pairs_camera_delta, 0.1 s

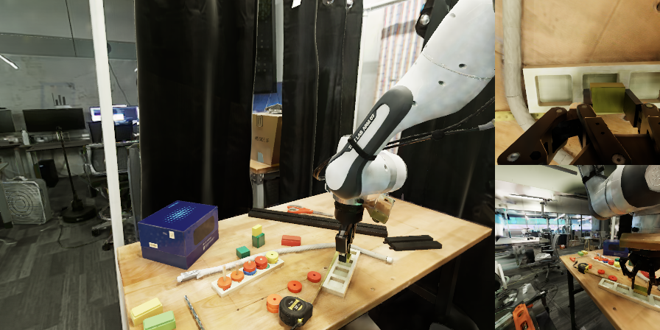R 280 258 756, 2 97 24, -56 21 -80, 32. Camera 482, -2 -97 -25

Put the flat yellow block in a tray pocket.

position x=+4 y=+5 z=+2 rotation rx=+0.3 ry=-1.3 rz=-0.3 grip=-32
